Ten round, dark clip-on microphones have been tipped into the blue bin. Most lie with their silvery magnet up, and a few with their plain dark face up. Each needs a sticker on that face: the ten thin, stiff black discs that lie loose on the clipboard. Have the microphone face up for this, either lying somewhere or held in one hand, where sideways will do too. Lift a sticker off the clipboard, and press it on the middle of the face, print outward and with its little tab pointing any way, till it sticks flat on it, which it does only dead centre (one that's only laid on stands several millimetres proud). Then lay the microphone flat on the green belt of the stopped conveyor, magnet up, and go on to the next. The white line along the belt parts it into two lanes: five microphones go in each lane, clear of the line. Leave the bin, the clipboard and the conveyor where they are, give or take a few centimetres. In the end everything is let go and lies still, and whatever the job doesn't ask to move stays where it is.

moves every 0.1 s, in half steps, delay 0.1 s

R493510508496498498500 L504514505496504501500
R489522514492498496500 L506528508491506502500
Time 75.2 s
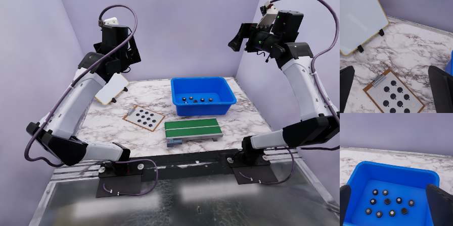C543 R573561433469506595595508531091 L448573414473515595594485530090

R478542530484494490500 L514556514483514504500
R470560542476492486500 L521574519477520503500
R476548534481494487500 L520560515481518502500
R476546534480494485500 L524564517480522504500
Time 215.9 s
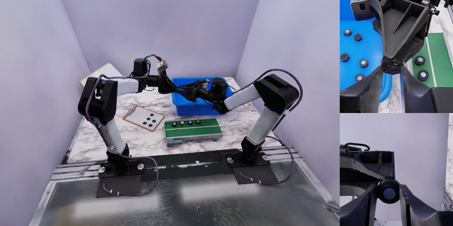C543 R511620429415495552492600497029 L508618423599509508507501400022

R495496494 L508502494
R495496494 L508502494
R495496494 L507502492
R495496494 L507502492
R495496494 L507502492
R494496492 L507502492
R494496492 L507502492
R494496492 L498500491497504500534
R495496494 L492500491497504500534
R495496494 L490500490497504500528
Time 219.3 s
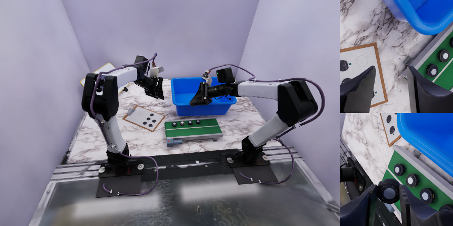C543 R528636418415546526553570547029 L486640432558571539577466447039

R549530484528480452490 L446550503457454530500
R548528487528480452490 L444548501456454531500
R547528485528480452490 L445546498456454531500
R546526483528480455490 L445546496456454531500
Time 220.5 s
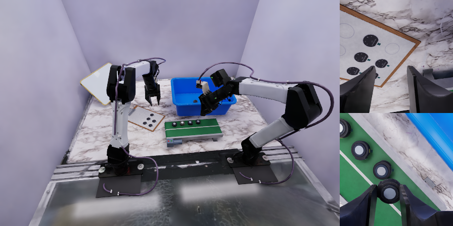C543 R541649412445578530560512579029 L477659440512598515599486509039

R531554490507496477490 L454524478472474520500
R523542494506498485490 L457516478477480516500
R513534500505498491490 L458520477480484514500
R507526505 L460522479482486512500
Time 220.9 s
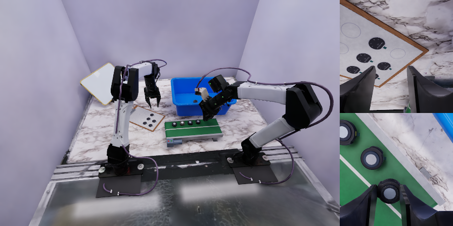C543 R544657410453583530558503581029 L475663440505600507598494518039

R502526506 L461524480483486511500
R503524503 L461522480485488510500
R503522503 L462520482486490509500
R503518503 L462516482489492509500
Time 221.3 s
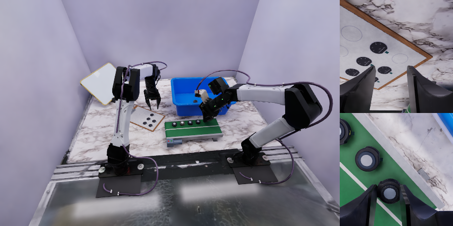C543 R545659411453582532557501582029 L475667440503600504598496522039

R503520500 L463518483491494508500
R504522499 L462524482489494506500
R504522499 L464530481488494507500
R504520499 L464528478488494507500
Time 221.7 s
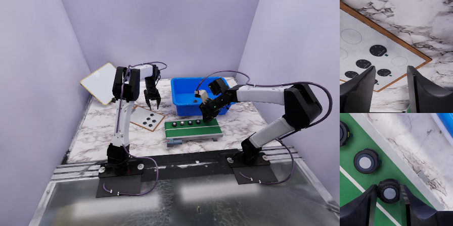C543 R544660411453582533557500582029 L475667441503600505597496522039

R504516499 L464522478488494507500
R504514499 L463516476488494507500
R504514499 L464512478488494507500
R506514498 L464510478488494507500
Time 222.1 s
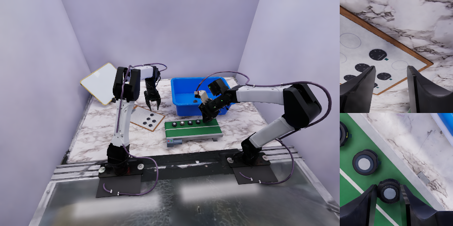C543 R544661411453582532557501582029 L475669441503600504597497522039

R504510499 L463510476488494507500
R503502500 L468510477489494506500
L471506480491496505500
L481500487494498502500
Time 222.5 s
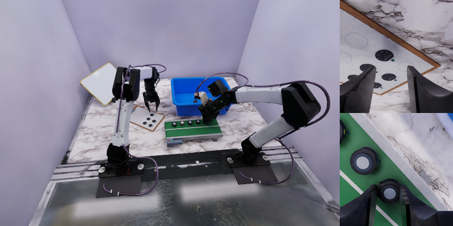C543 R545663410454583532557501582029 L471671438500600500597500524039

L495494494
L503494497
L504494499
L503494500
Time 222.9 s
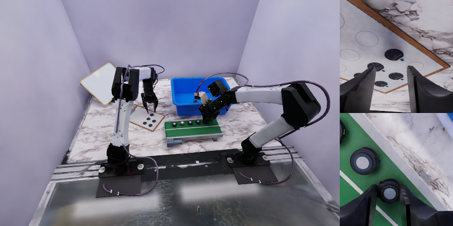C543 R545663410454583532557501582029 L470671437499600499597501525039

L503494503
L503494503
L503494503
L503494503
L503496503
L503494503
L503494503
R500498500501502502519 L503496503
R500498500501502502519 L503496503
R500498500501502502516 L503496503
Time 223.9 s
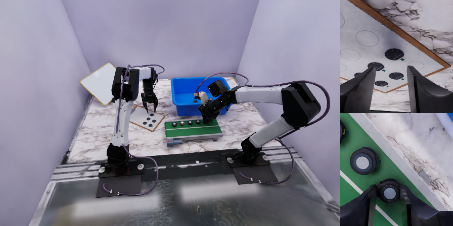C543 R545663410454583532557501582045 L470671437499600499597501525039

L503496503
L500496503
L500496503
L500496503
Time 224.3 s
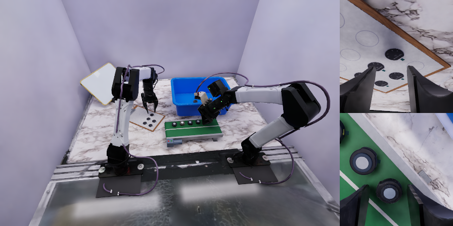C543 R545663411454583532558501582047 L470671437499600499597501525039

R500484500 L501496502
R502470499 L501496502
R502436499 L500496503
R500404500 L500496503
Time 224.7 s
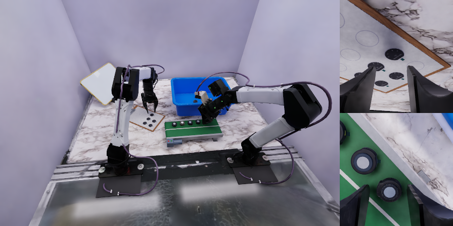C543 R545660410453582533558501581047 L470671437499600499597501525039

R503372513497504500500
R512362518496508498500
R529372533491518495500
R541390547485528491500
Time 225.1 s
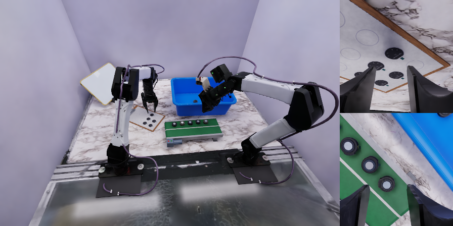C543 R543639416451578538560498580047 L470671437499600499597501525039

R545432556481530489500
R547462558481530489500
R545480556482528491500
R533490538487520493500
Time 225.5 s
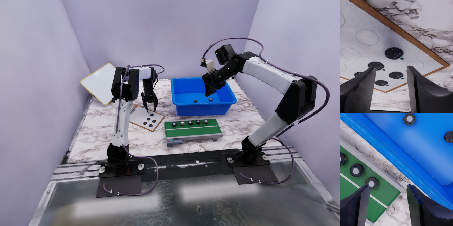C543 R548625427458579544571499570047 L470671437499600499597501525039

R529494549489518496500
R528504557492518496500
R535508578492522496500
R525510562493518498500
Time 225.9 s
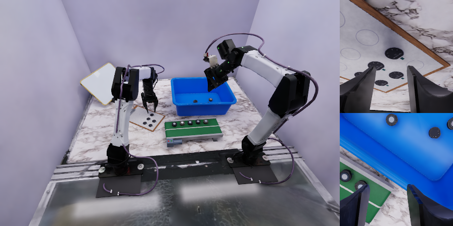C543 R553624436463581546578500562047 L470671437499600499597501525039

R523520561496518498500
R523528564497520500500
R527532581500524500500
R521528573500520500500
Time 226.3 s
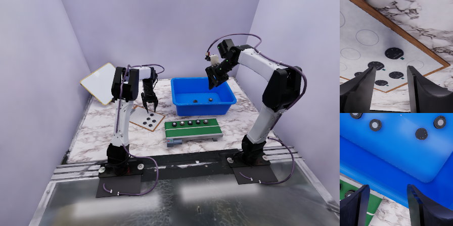C543 R557627445468583546584502554047 L470671437499600499597501525039

R518534573503520500500
R517536571503520500500
R521544580506524501500
R520540569503520500500
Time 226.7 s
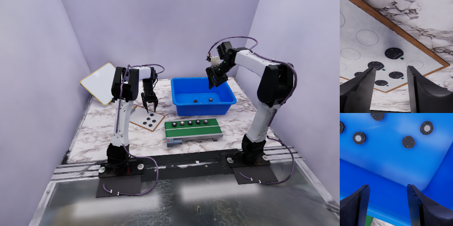C543 R560633454473583548589502546047 L470671438499600499597501525039

R520546569503520500500
R519550567503522500500
R522560575503524500500
R519552562503520500500
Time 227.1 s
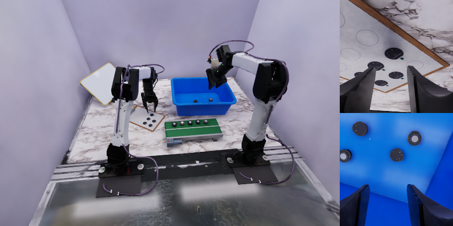C543 R563641462478583551593502537047 L470671438499600499597501525039

R521556560503520500500
R520556563504520499500
R520562563503520500500
R521572558502520499500
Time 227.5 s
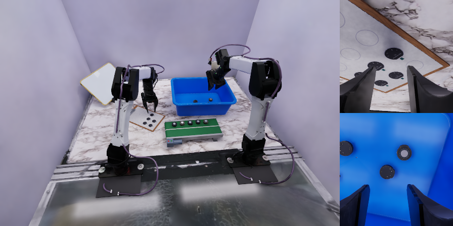C543 R566650471484583554596502527047 L470671438499600499597501525039

R519566549502518499500
R514542540504514499500
R511540527502510499500
R512544518499508498500
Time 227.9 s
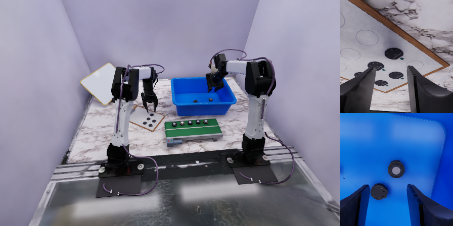C543 R567656476487582555598502521047 L470671438499600499597501525039

R510550512497506500500
R511552507496504498500
R510550502
R510544502
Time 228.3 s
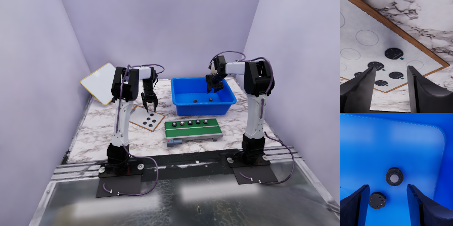C543 R568660478488582556598502519047 L470671438499600499597501525039

R508542504
R510544502
R508544501
R510540500495502497500
